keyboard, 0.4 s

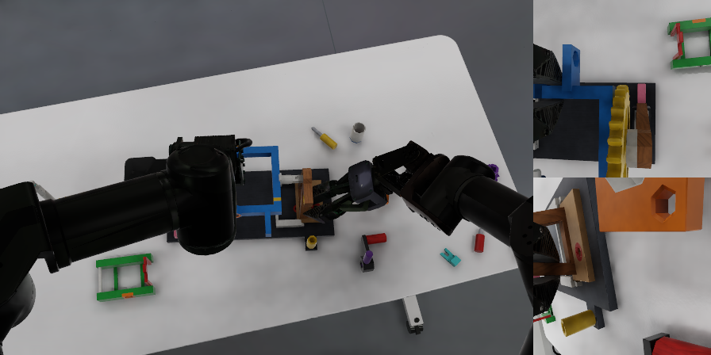R 82 1054 346, -78 61 -14, 4 -18 -98, 14. L -83 946 307, 0 100 0, -4 0 100, 14. Camera 1099, 0 93 37, 100 0 0

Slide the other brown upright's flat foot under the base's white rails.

R> d1 w1 e1 x14 L> x14
